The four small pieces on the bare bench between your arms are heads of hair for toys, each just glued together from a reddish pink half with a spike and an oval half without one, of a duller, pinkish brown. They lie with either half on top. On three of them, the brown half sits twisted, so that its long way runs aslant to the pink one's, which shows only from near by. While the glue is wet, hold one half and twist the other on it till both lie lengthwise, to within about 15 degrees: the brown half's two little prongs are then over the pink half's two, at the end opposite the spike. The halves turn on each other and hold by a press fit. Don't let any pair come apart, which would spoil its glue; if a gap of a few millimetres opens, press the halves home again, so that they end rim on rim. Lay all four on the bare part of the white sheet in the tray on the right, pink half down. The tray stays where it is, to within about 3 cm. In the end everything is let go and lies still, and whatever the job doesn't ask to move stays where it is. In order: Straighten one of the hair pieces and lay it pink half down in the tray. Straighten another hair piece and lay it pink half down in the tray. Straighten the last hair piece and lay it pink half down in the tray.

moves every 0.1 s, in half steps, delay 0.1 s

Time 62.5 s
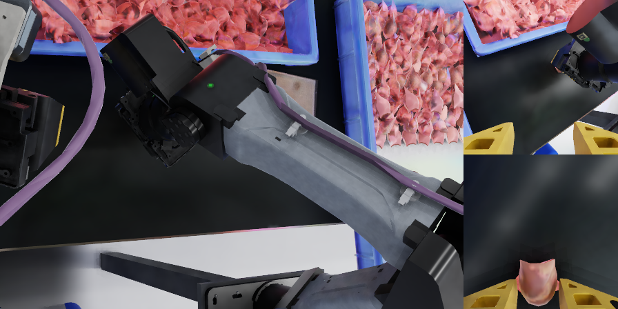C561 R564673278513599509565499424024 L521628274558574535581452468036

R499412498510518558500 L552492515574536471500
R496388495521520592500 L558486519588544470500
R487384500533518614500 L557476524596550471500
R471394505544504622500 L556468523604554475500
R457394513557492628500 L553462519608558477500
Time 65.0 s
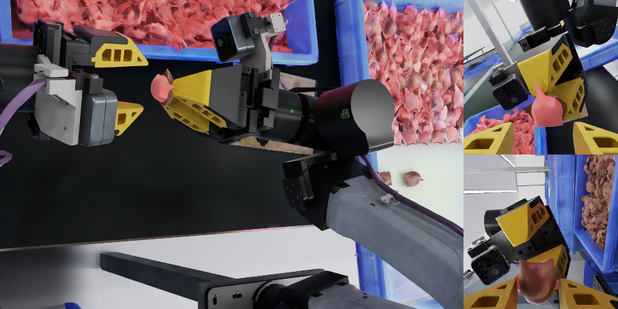C561 R553626278401501512501600496024 L547623278600500505504543410036

hold
R501504502
R501506502
R500506503
R500506503
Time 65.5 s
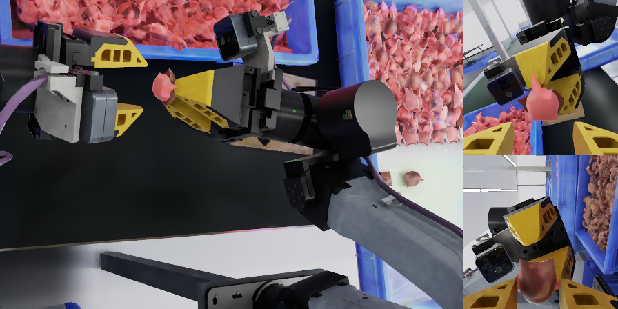C561 R553625278401501512501600498024 L547624278600500504504539408036

R500506503
R501506502
R501506502
R501506502
R501504502
R501504502
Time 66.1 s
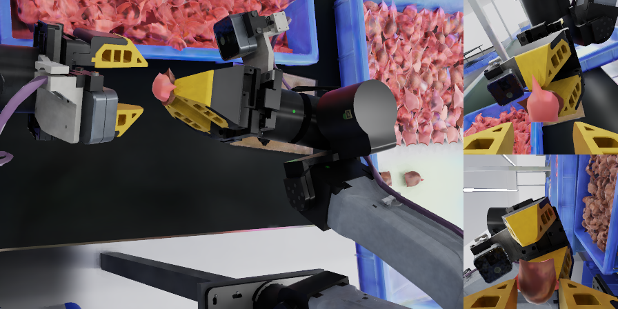C561 R553625278401501512501600498024 L547623278600500504504540408036

hold
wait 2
L504500499
L510498500
L517498499
L521496504
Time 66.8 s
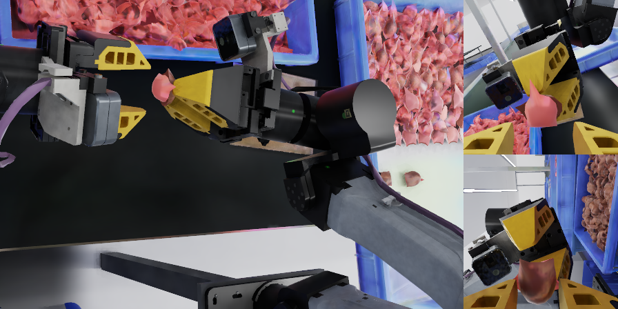C561 R553625278401501512501600497024 L549623277600500502502540408036

L519496508
L516496511
L507496512500494500500
L503496513500494500500
L500496513
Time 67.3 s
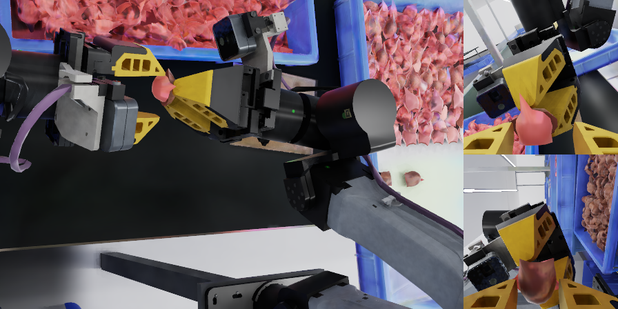C561 R553625278401501512501600497024 L552623277600500502502540408036

L500494513
L501494512
L500496510
L501498507
hold
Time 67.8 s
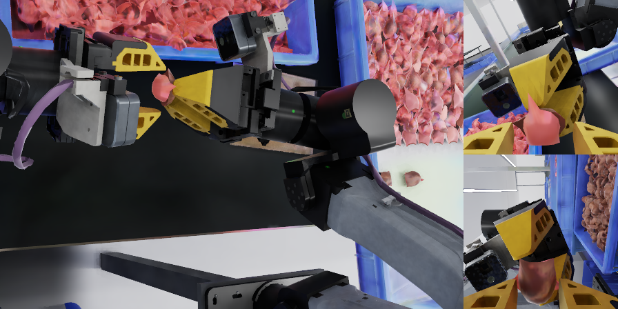C561 R553625278401501512501600497024 L552623278600500504504540408036

hold
hold
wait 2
L500504500498500501495
L500506500498500501495
L500506500500500500492
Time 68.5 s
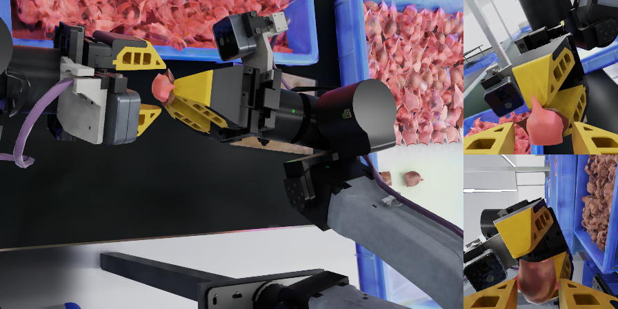C561 R553625278401501512501600497024 L552623278600500504504540408033

L500502500500500500492
L500502500500500500492
L500502500500500500492
L500502500500500500492
L498502501500500500492
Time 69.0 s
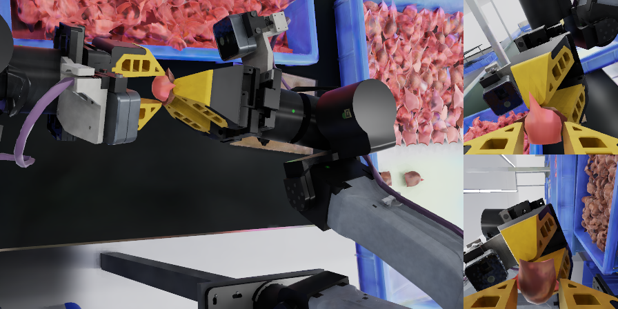C561 R553625278401501512501600497024 L552623278600500504504540408022

L500502500528500501495
L501502502554500501495
L503502500591500503506
L503502500616500503500
L503502500635500504500
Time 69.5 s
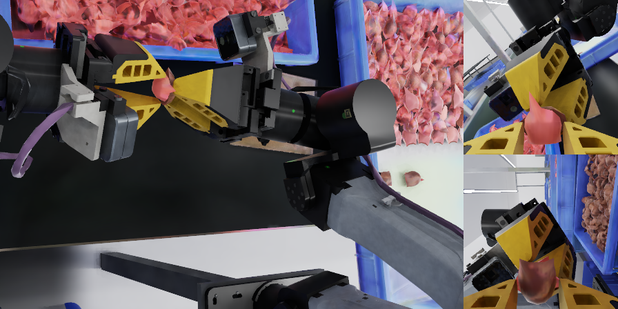C561 R553625278401501512501600497024 L552623278600500504503561421022

L503502500643500505500
L503502500635500504500
L503502500625500504500
L502502499586500504500
L502502499554500501500
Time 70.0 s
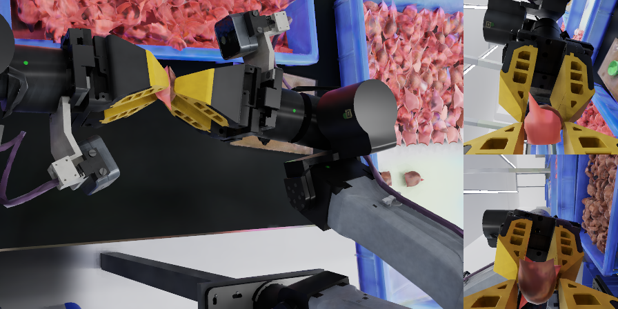C561 R553625279401501513501600498024 L552624278600500504500599484022

L502502499528500501500
L502502499516500501500
L502502499510500500500
hold
hold
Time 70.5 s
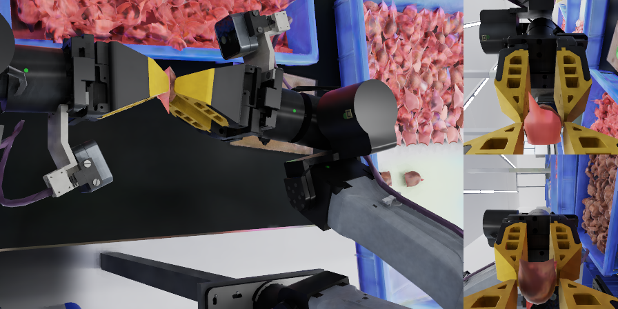C561 R553625279401501513501600498024 L552624277600500504500600501022

hold
hold
hold
hold
hold
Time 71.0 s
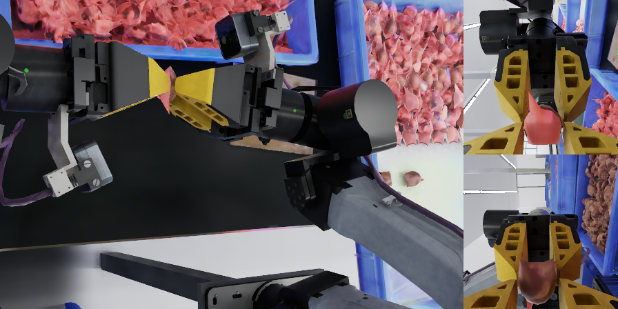C561 R553625279401501513501600498024 L552624278600500503500600503022

hold
L500502500497498500515
L500502500497500500515
L499502498496500501509
L497506500493500501500
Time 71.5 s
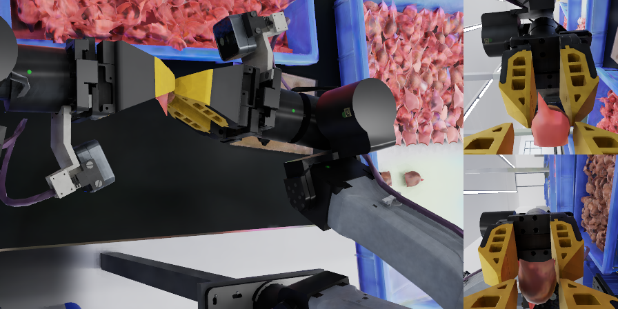C561 R553625278401502512501600496024 L553624278600500504500600506036

L497506500491500502500
L497506500491500502500
R514498502501506502500 L482506499493494501500
R530498502501512502500 L466504499496488501500
R572500502502532499500 L454502496472478499500
R608492502508552497500 L442496497452466500500
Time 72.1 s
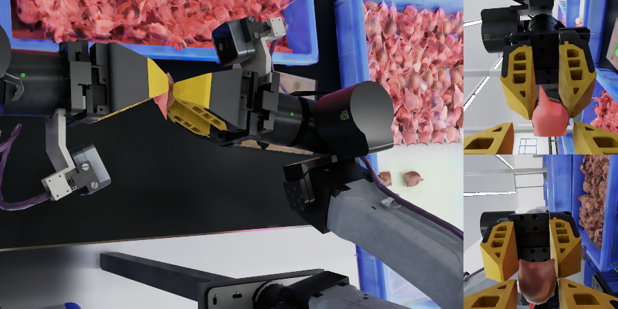C561 R556628278401503516502600492024 L550625277600500508500600500036

R645494494507578489500 L444494496418458495500
R663506488504596482500 L448502498393452492500
R675528483494612472500 L452514500372450488500
R679552480477620467500 L453528501358446486500
R683580474456622466500 L454536500351444484500
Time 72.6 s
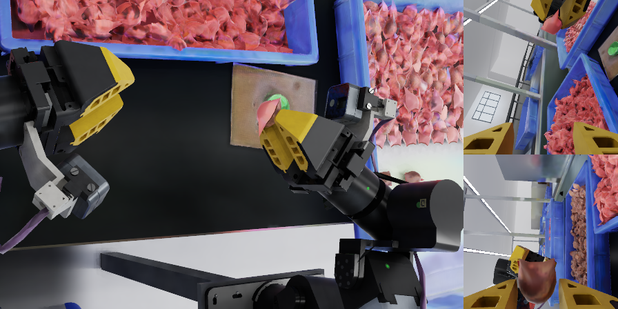C561 R586621272427503569510599506024 L541621276594508533510587451036

R692598467439628467500 L456530499351442481500
R702584454429626461500 L455520497357440482500
R697568438424614455500 L454514493360438482500
R684568433415588459500 L452514487361434484500
R681568430409570462500 L451514480362432486500
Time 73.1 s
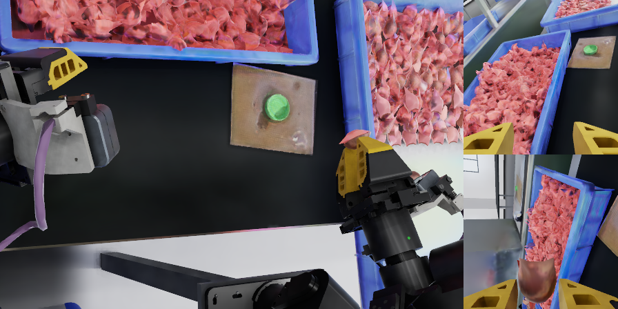C561 R620632268493539592514592463024 L534625277582533547538529412036

R683556429406548464500 L449514474366428487500
R683538429406532464500 L448516469367426489500
R686522429410514469500 L449518466378426493500
R688518430411502473500 L449514464391430496500
R686524426415492482500 L459508466419444500500
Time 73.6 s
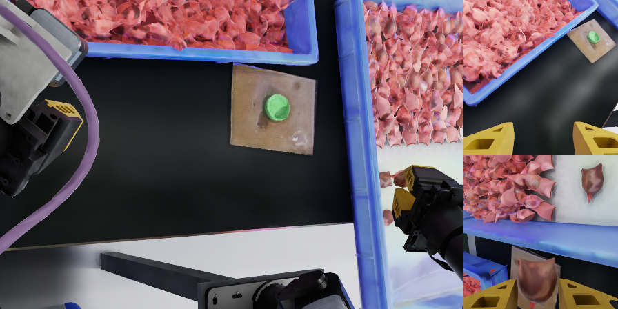C561 R654644258519583552503553415024 L525627276565565540572465441036

R680534426417486491500 L465504471442456500500
R648564430425478495500 L478498479466472499500
R618596436432472500500 L487490490482484499500
R568604450447474500500 L493484498493492498500
R550590464464478495500 L495480504
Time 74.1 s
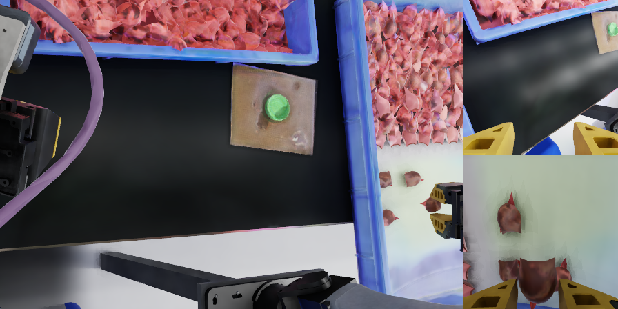C561 R681660249511599512512511401024 L520631271555577531583452472036

R543550477480486488500 L496480505
R535534483487492487500 L498480507
R523526484490496490500 L499482506
R518524484491500492500 L502488503
R515518483492500493500 L503494500
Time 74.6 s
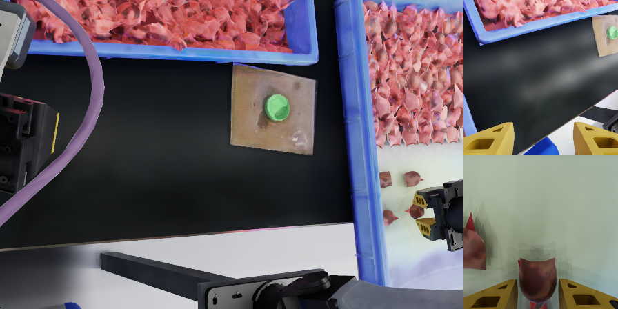C561 R685670248511599504520502402024 L519629272555577532583452473036

R512514483492500493500 L503496500
R512508483492500496500 L503498500
R511508484492500496500 L503498500
R511506484492500496500 L504498499
R511506484492502496500
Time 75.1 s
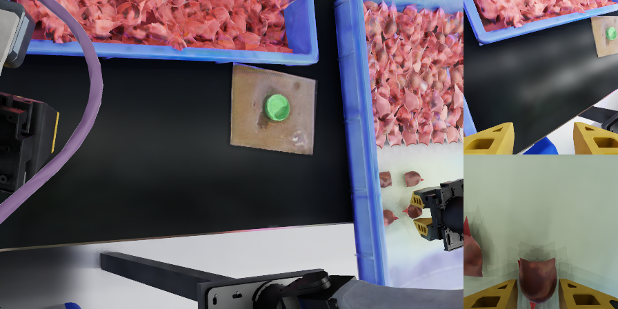C561 R686671248512599504521502402024 L519629272555577532583451473036

R509506485493502498500
R506504488
R504502492
R502498496
hold
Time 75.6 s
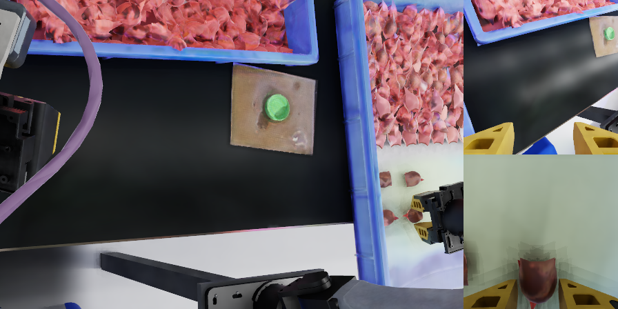C561 R687672246514599501520498402024 L520628272556577532583451473036

hold
hold
R500498500500500500514
R500498500500500500514
R500500500500500500509
